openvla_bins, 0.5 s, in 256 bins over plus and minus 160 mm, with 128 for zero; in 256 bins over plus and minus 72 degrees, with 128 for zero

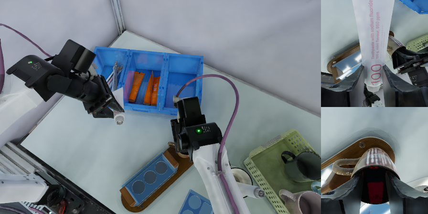R 83 123 684, -5 9 99, 99 -15 6, 33. L -132 12 616, 43 23 87, 79 -57 -24, 23. Camera 770, -2 -45 -89

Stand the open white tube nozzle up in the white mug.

116 113 77 155 123 129 98 128 128 128 128 128 128 0
